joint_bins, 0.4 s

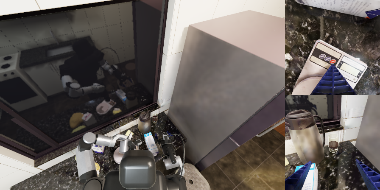R joints 9 -20 5 -135 -11 40 -82, 443 -215 182, 96 16 -25, 17 -99 1, 103. L joints 87 171 80 -113 71 50 55, 328 40 50, 14 -23 -96, -86 -50 0, 0. Camera -59 -53 1253, 67 0 -74, -1 -100 -2

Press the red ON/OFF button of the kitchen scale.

128 128 128 128 128 128 128 255 133 132 125 133 122 125 127 0
